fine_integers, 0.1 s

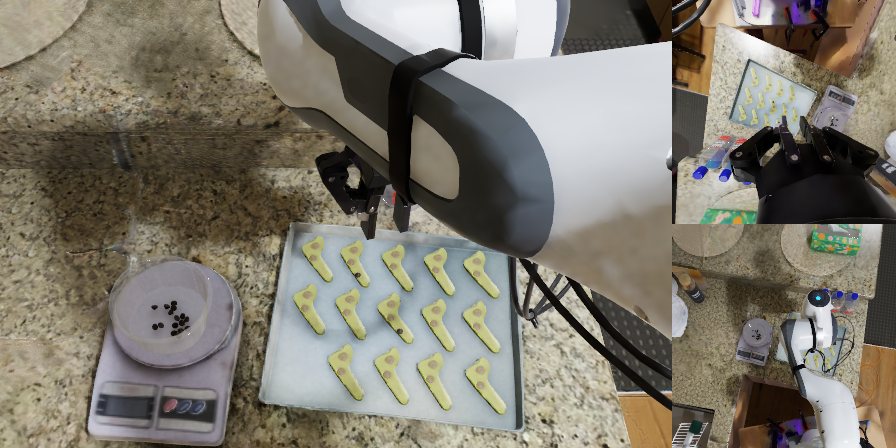R 460 -32 256, -9 4 -100, 9 100 3, 28. Camera 90 180 812, 55 -24 -80, -37 -93 2
46045,-3222,25555,-1373,-30469,-483,2758

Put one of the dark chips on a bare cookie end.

51249,5699,19814,-985,-30827,-388,1207
